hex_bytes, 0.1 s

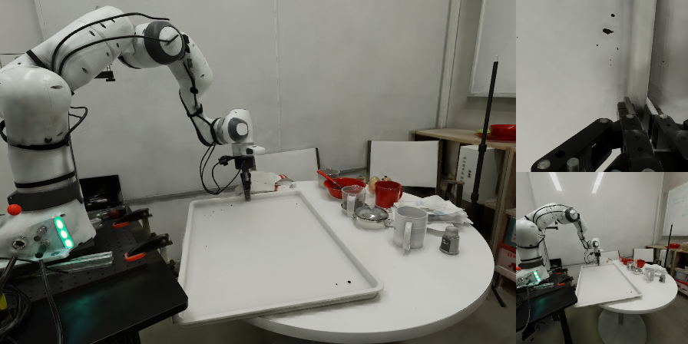R -65 436 1135, 3 98 -19, -14 19 97, 12. Camera 459, -2 28 96, 100 5 0

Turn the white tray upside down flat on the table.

800800800800800800FFD
